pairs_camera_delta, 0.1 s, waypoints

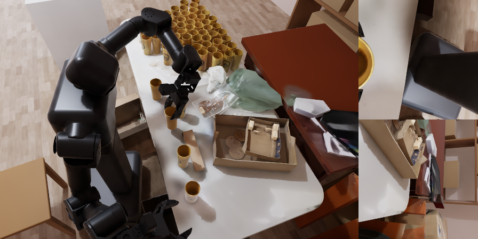R 30 339 880, 86 -21 47, 45 73 -51, 94. L -47 -27 1238, -39 67 63, -45 -74 51, 61. Camera 1154, 1 -58 -82

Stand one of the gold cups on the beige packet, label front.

L: position x=+30 y=+25 z=-17 rotation rx=+0.2 ry=-7.2 rz=-10.6 grip=-14
